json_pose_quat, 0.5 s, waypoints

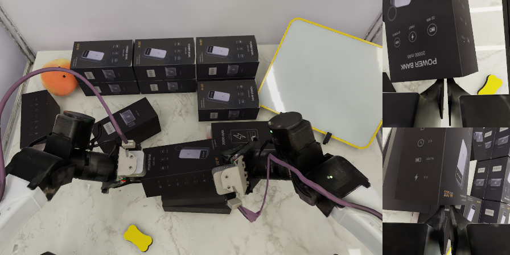R 247 -69 215, 22 81 -55, 72 24 65, 5. L 210 115 182, 7 -82 -57, -100 -3 -8, 3. Camera -14 -11 850, 46 2 -89, 1 -100 -2
{"right": {"position": [0.247, -0.069, 0.215], "rotation": [0.101, -0.404, -0.781, -0.465], "gripper": 0.005}, "left": {"position": [0.210, 0.115, 0.182], "rotation": [0.300, 0.622, -0.630, 0.357], "gripper": 0.003}}

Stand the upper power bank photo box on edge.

{"right": {"position": [0.255, -0.018, 0.225], "rotation": [0.282, -0.461, -0.738, -0.404], "gripper": 0.004}, "left": {"position": [0.238, 0.124, 0.227], "rotation": [0.360, 0.697, -0.493, 0.377]}}
